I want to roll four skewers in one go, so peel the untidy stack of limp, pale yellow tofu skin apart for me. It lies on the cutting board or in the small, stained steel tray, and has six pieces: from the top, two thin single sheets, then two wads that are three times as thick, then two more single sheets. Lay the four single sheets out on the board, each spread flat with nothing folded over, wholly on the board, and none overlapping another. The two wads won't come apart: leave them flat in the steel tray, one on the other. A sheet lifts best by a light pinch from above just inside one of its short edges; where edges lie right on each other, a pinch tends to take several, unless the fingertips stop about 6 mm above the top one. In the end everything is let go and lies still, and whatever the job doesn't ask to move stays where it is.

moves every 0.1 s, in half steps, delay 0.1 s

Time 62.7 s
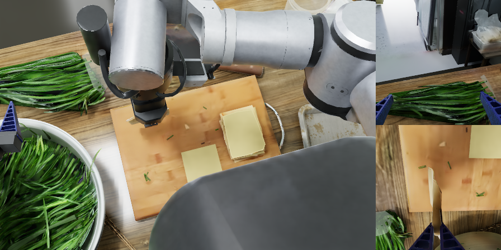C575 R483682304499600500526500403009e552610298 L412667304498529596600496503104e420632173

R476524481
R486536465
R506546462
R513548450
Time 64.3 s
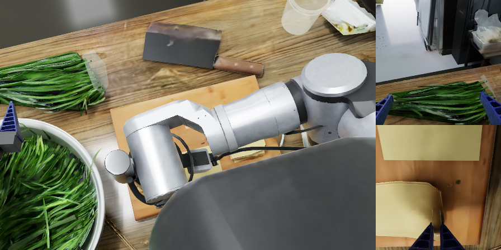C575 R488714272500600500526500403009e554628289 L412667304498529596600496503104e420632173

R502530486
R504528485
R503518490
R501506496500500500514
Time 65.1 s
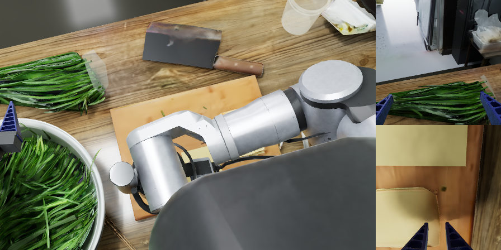C575 R489712270500600499526499403022e554629289 L412667304498529596600496503104e420632173

R496486499
hold
hold
R521488508
R541478517501502498500
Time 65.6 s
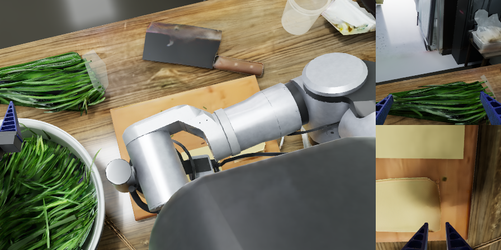C575 R490710270500600499526499403022e556627291 L412667304498529596600496503104e420632173

R556484523
R560494524
R562500523499502502500
R563500521e572500502
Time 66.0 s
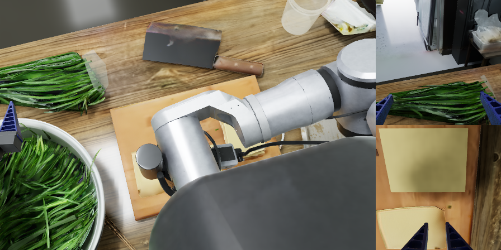C575 R502708276500600500524500403022e568624294 L412667304498529596600496503104e420632173

R565500521
R562500523
R562500525
R564500523500502500500
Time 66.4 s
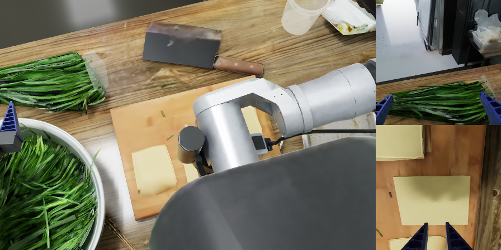C575 R516708282500600500524500403022e583622294 L412667304498529596600496503104e420632173

R562498523
R560498522e566490484
R560500522e565492480
R557500519500504500500
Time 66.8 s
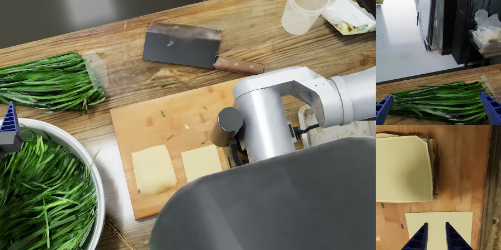C575 R530708287500600500524500403022e595619293 L412667304498529596600496503104e420632173

R536500514
R527506509
R525512509
R525512509
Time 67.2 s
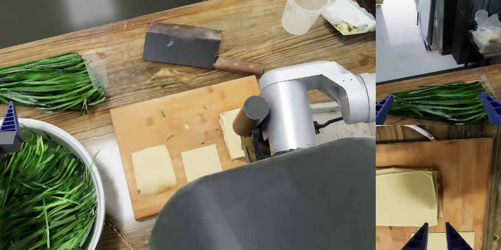C575 R537709290500600500523501403022e602617291 L412667304498529596600496503104e420632173

R519512507
R511508505
R506510502
R500512500
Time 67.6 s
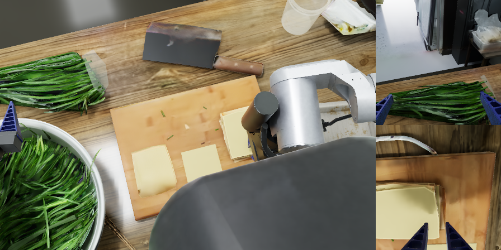C575 R539710291500600501522501403022e604617290 L412667304498529596600496503104e420632173

R501514498
R499514498
R501514498
R501514498
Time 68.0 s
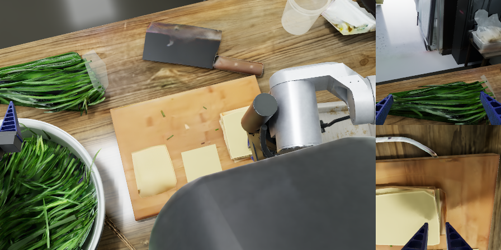C575 R539713291500600501522501403022e604618289 L412667304498529596600496503104e420632173

R501510498
R499504498
hold
hold
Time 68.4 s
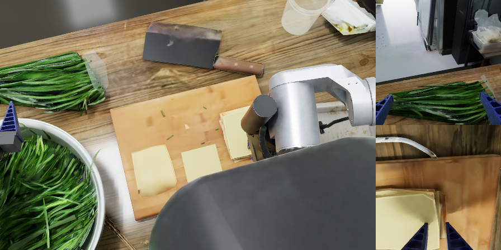C575 R539714291500600500522500403022e604618289 L412667304498529596600496503104e420632173

hold
R497502503
R494502507
R494500507500502500494
R497498503499502502494
R499498502499500502490
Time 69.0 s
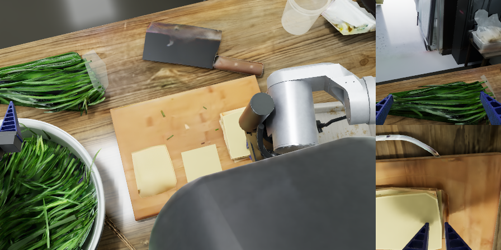C575 R539714291500600500522500402017e603619289 L412667304498529596600496503104e420632173

R500500500500500500491
R498500499500500500493
R500500500500500500494
R500500500500500500495
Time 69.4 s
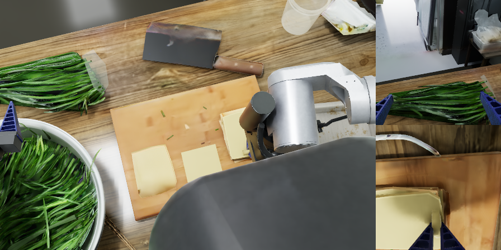C575 R539714291500600500522500402010e604618289 L412667304498529596600496503104e420632173

R500500500500500500495
R499472504500500500504
R498446508
R493430525
